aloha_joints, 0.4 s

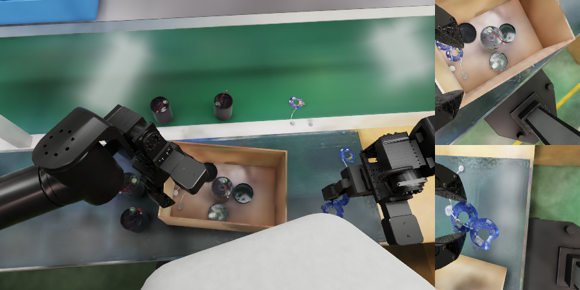R joints -73 -78 86 -124 25 -45 74, 281 -279 159, -1 0 -100, -7 100 0, 48. L joints -62 54 -71 -132 -5 36 -87, 312 99 194, -19 -22 -96, -77 64 0, 65. Camera 148 28 861, 38 -2 -93, -7 -100 0
[-1.075, 0.945, -1.238, -2.299, -0.079, 0.628, -1.511, 0.70, -1.266, -1.363, 1.493, -2.168, 0.440, -0.790, 1.296, 0.52]

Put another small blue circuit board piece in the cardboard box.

[-1.123, 1.034, -1.298, -2.328, -0.085, 0.504, -1.502, 0.69, -1.294, -1.279, 1.483, -2.165, 0.413, -0.857, 1.348, 0.47]
